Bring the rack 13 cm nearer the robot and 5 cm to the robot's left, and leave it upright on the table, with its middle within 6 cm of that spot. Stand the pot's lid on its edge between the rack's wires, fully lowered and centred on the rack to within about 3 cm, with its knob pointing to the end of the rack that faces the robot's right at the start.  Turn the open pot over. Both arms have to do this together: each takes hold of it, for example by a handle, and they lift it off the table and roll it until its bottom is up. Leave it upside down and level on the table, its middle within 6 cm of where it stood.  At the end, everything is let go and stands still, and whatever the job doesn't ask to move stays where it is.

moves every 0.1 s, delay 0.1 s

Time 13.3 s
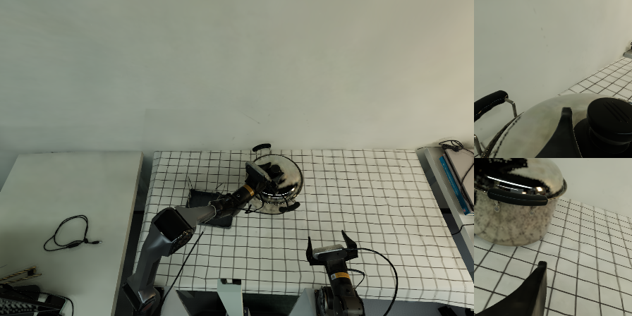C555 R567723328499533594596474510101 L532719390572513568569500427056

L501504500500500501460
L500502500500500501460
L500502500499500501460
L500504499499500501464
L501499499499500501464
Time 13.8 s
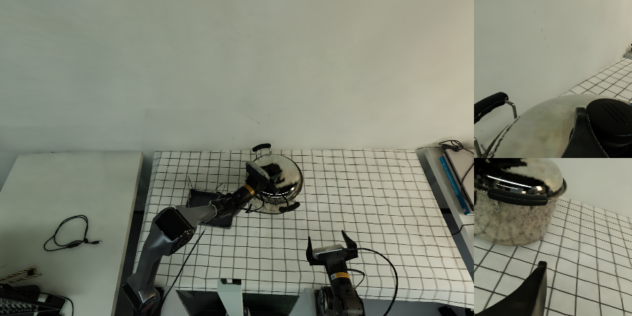C555 R567723328499533594596474510101 L532719390572512568569500427036

L500494498500500501464
L500486499
L499478499
L498468500
L496458501503500501490
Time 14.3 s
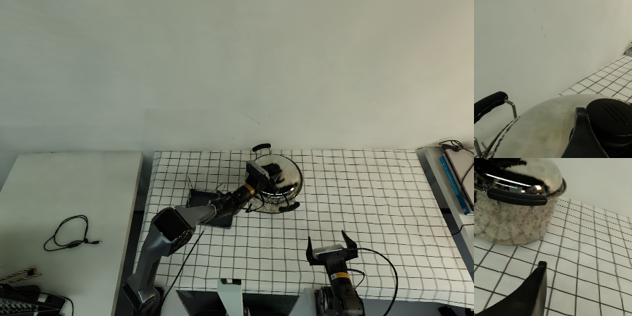C555 R567723328499533594596474510101 L532718390572516568569500427036

L489450506507499506490
L482446511511499511490
L470450518515498520490
L462455523517498527490
L458460523518499532490
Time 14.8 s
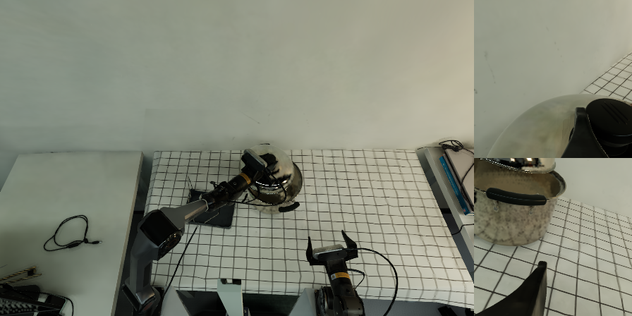C555 R567723328499533594596474510101 L524705396567522571568521430036

L456462522518499534490
L457463520518500534490
L458464518519501535490
L456469514515501535490
L454474510512501536490
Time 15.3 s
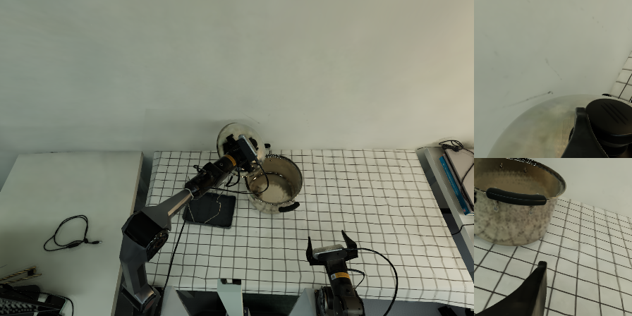C555 R567723328499533594596474510101 L507697406553536577546564438036

L456483501506500533490
L458489494501500531490
L467493490498500523490
L475494488496500516490
L487491491499500508490
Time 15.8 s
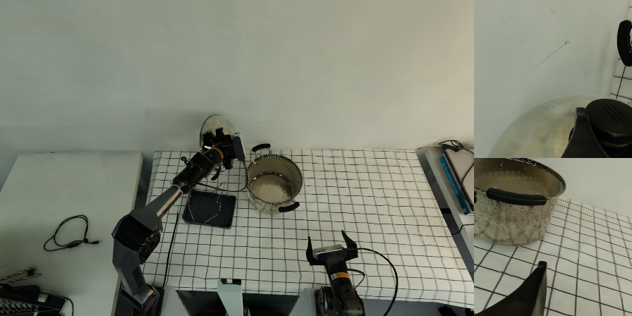C555 R567723328499533594596474510101 L492698406537553576519576438036

L494487495501500503490
L498484498
L498483499503501499490
L499483499504501499490
L499483499504501499490
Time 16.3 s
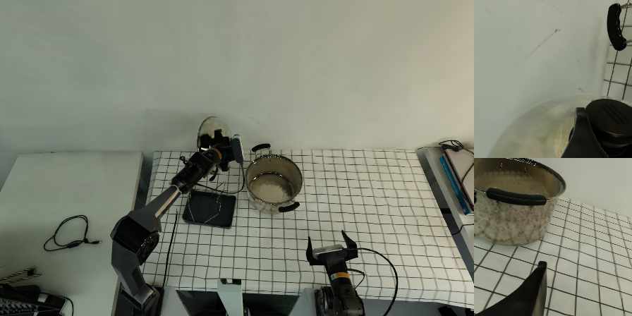C555 R567723328499533594596474510101 L490699404534557575514576436036

L500485499503500499490
L500490499
L500496499
hold
hold
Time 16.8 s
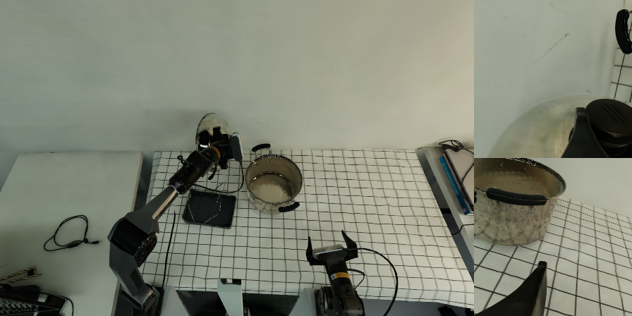C555 R567723328499533594596474510101 L490694404535554576515577438036

L500502500
hold
L500502500
hold
hold
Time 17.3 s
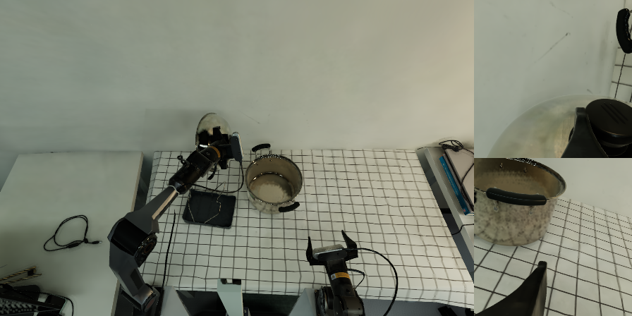C555 R567723328499533594596474510101 L489694404535554576515577438036

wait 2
R499497502496500504460 L498507496497500501490
R497494505492501508460 L496512493494499503490
R492486516484503516460 L490524484489499507490
R489480526477505522478 L486533475484498510490
R482477543472509529490 L483540468481499513490
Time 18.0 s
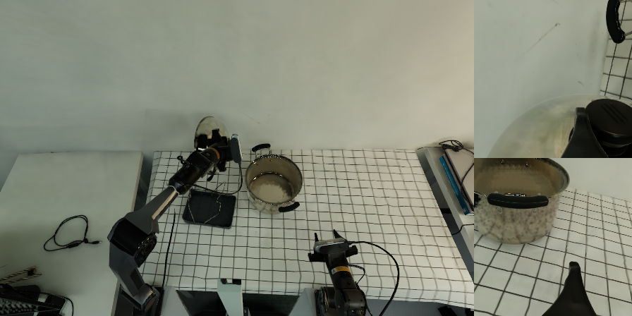C555 R565720332496548588599489510046 L486700401529563572511572432036

R477479555469512533500 L482542463479499514490
R472486564468515532500 L483541459478500515490
R470492569468516529500 L483541457478501516490
R465497570471518528500 L485539454477503516490
R464500570473519527500 L486538452476503515490
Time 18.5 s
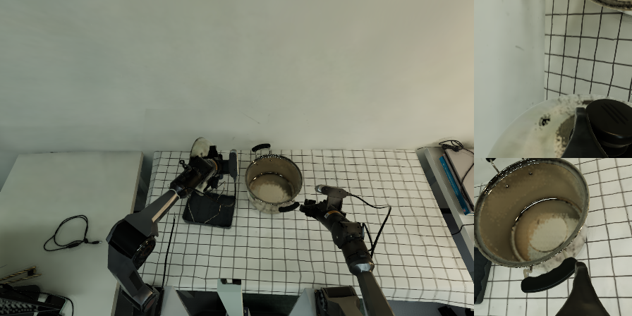C555 R556713359484576563593533485044 L478716386512585551499552415036

R463504569475519525500 L486536451476503515490
R462504569477520524500 L484535450476502515490
R460506568478520524500 L485535458479501514490
R460507567479520523500 L486536466481501513490
R459509567481520524500 L490537479484501510490
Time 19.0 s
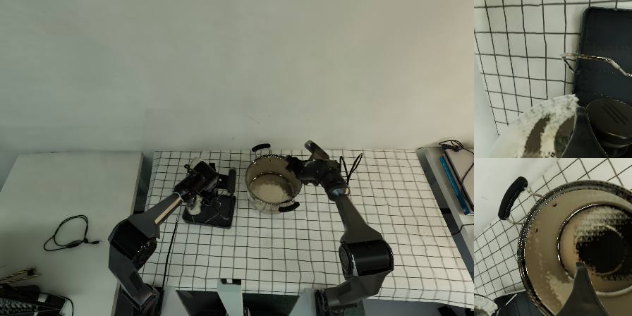C555 R542715390472584546569551448044 L471726371495596528490528404036

R459509566482521524500 L493538487486501508490
R460510560483520523500 L496535492487501505490
R462511554485519522500 L497531495487501503490
R471509538488514518500 L497522496490500502490
R478507525491510514500 L498515497492500501490
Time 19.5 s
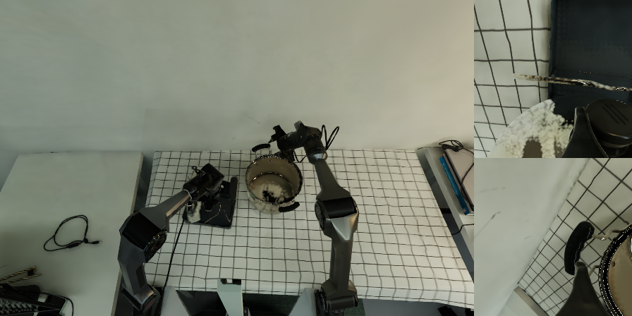C555 R528719417458581540534555423044 L470738370490598516487515402036

R487503511495505508500 L498509496494500501490
R493500503497502504500 L498507495495500501490
R496499499 L498506494495500502490
R497499497 L498506494495500502490
R497500497 L498506493495500501490
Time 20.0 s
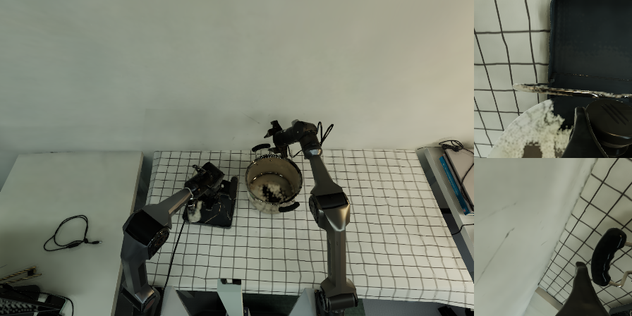C555 R526720421455580540526554420044 L470738371490598515487514402036

R497501497 L498506493496500501490
R498501497 L498505494496500501490
R498500498 L498504496
L498503497
hold
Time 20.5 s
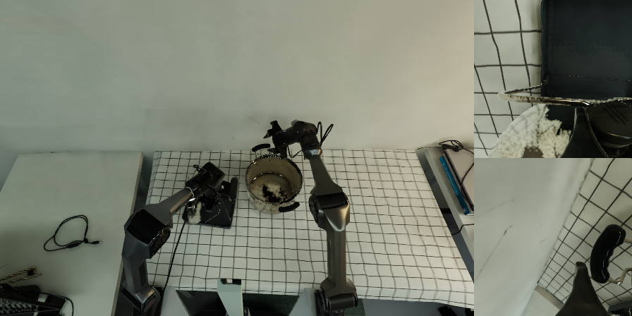C555 R525720420454580538526553420044 L470740369489599511487510401036

hold
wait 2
R497504502 L499499500501500500516
R493508503500499501500 L499499500501500500516
R486517506499498503500 L500496500501500500515
R480524510500497504500 L501494499502500499500
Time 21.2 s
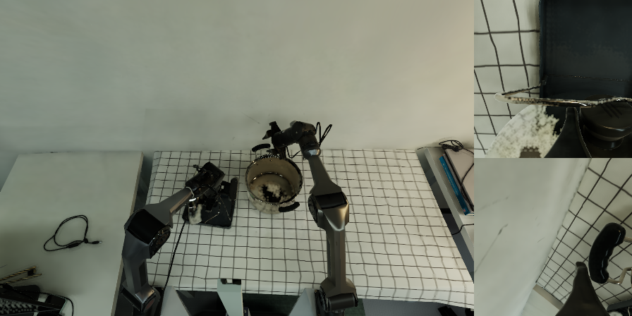C555 R523723420453580536526552419044 L470740369489599511487510401051

R480525512501498503500 L502485498504500498500
R481524513502498502500 L502478497506500497500
R487515511 L503469493508497495500
R492507509 L503465490510493494500
R497501506 L507465488512487492500
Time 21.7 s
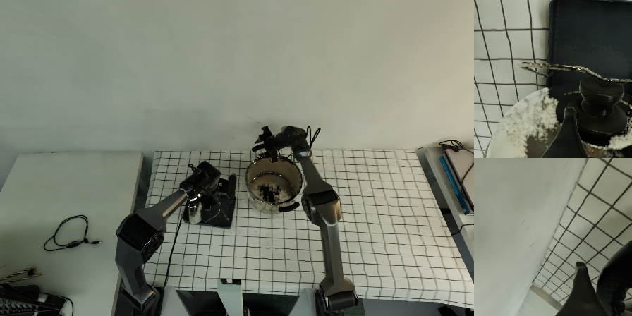C555 R516733423450579534527552419044 L470730368494598519491518402051

R499498505 L510467487513482490500
R500498504502500500460 L517476489512478487500
R500499504502500500460 L524483491512477484500
R500499504502500500471 L532490493511477482540
R500499503502500500477 L538494493511477480540
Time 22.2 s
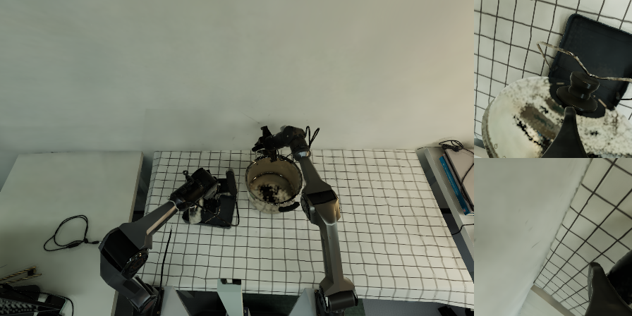C555 R516733424449579535527553419023 L476720363502595532524530408065

R505499504502504500477 L541496493510478479534
R510499506501507500477 L543497493509478477516
R523500509501516500490 L543496493508479476506
R533500511501523500490 L543495492507479475500
R543500510500529500490 L543495492506480475500
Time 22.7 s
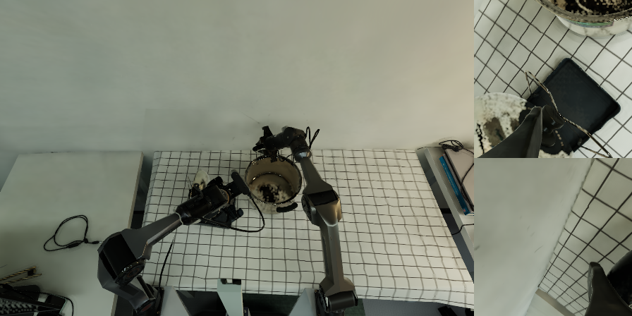C555 R519732425453578541518554417023 L491719359516588544560527425099

R551500508500532500490 L543494491506481474500
R555500504500533500490 L543494490504483473500
R556501500499533500490 L543495489503484472500
R553501495499531500490 L541495489501486473500
R550501492499530500490 L539496489500488474500
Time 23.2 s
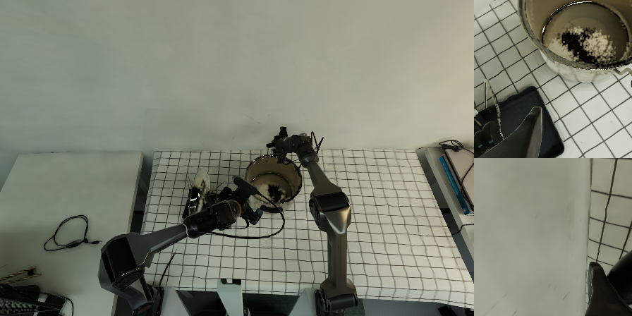C555 R536732426474578557483554418023 L505717355531578554584504446099

R541501491499524500490 L531498490500492480500
R532501492499519500490 L525501491500495485500
R522501494499511500490 L516502494500499492500
R515500496499506500490 L511503495500501496500
R511500497499504500490 L508503496500503499500
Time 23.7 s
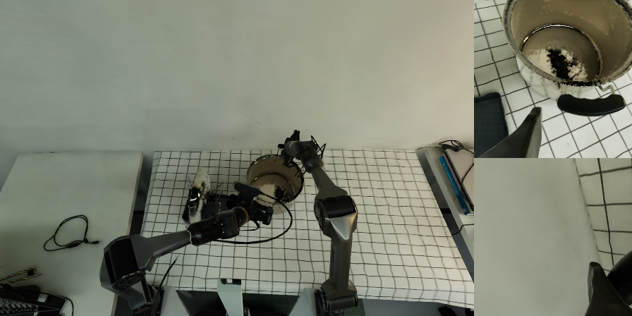C555 R545733424487578561466555424023 L512715353539572557589487455099

R509500497499503500490 L508503496500503499500
R509500497499503500490 L508503496500503499500
R509500497499503500490 L508503496
R508500498 L506503496
R505500498 L504502497
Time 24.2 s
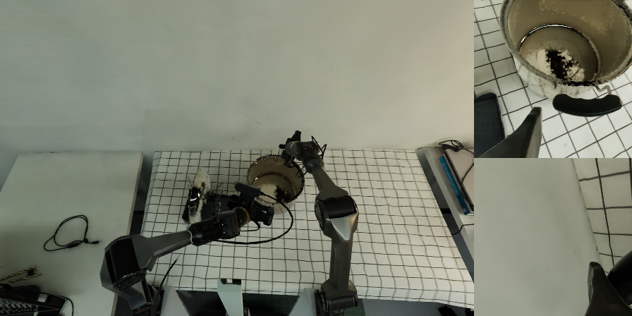C555 R546733423488578561465555424023 L513716352541572557588487454099

R503500499 L502501499
hold
hold
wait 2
R500500499499500500506 L501504502500500501500
L502507504
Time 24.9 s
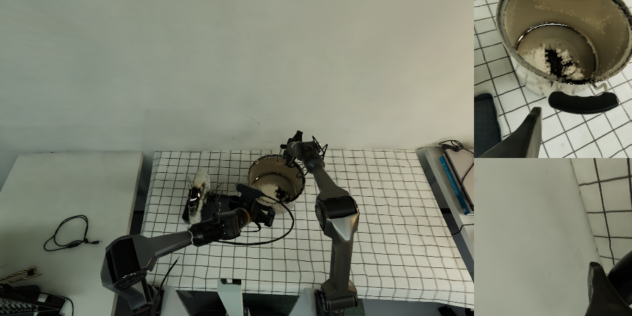C555 R548733423489578561464554424023 L514717352541572556587486453099

L504516508499499503500
L506521512499499504500
L507524517499498505500
L508523520499497504500
R499499501500500501500 L508519520499497503500
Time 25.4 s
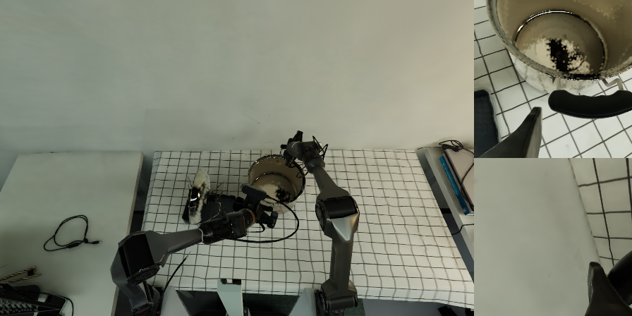C555 R548733423489579561464554424023 L517727355536576554588491454099

L507515518499497502500
L504508514
L502503510
L500499507
L500497506
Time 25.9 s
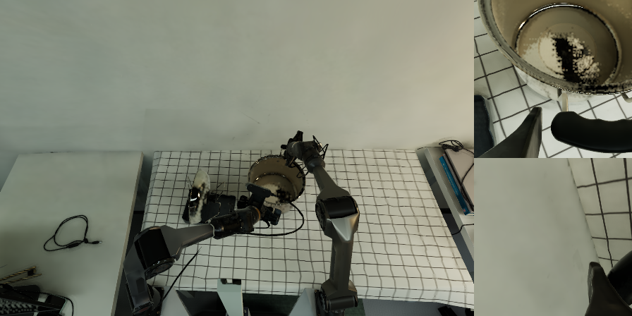C555 R548733423489579560464553424023 L519732358533578554589493455099

R499501501 L500496505
L500496505
L500497505501499499460
L500497505501499499460
L499497504501499499460
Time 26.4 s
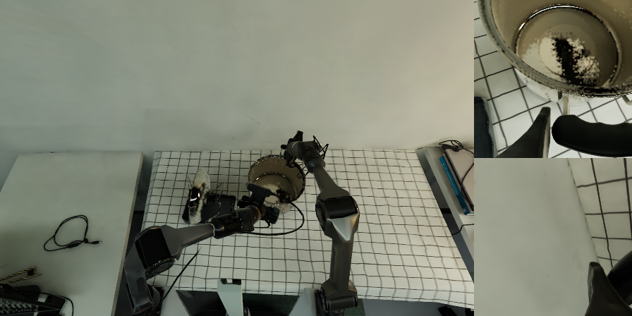C555 R548733423489579560464553423023 L519732359533577554589493455080

L500498504501499500460
L500498504500499500460
L500498503500499500460
R498501501 L499498503
R497501500 L498498502
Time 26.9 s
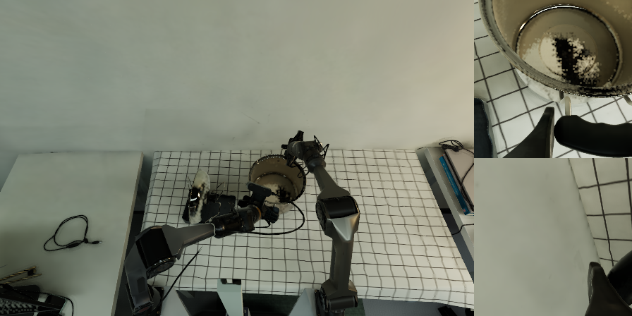C555 R548733423489579561464554424023 L520732359533577554589493455080

R498501500 L498498502
R498501500 L499498501
L499498501
L498499501
L498499501
L499499501
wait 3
R508491491497505508500 L493487495506505505490
R516482483495510516500 L488475489512510511490
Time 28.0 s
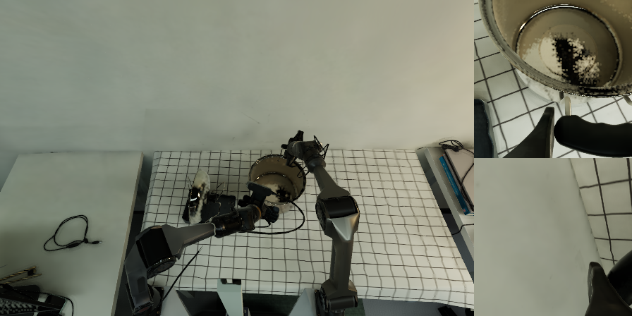C555 R548733423489579561463554424023 L519732359533577554589494455080

R525472466492517527500 L483458482520518517490
R533462453491521533500 L481449476525524521490
R532460444491521535500 L481446473528527522490
R528462441492520535500 L480447472530529523490
R522476438491517534500 L479456471531531524490
